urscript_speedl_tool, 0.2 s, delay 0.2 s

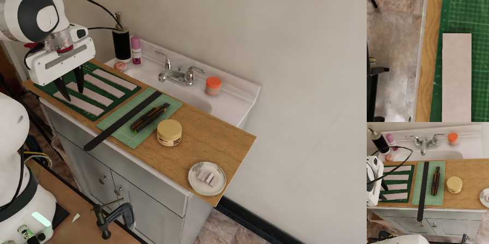R -310 472 594, -1 100 0, 47 0 88, 43. Camera 533, 5 70 72, 100 -7 0

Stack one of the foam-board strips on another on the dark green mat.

speedl(in_tool([-0.003, -0.001, 0.031, 0.00, 0.00, 0.00]), a=5)
rq_move(124)
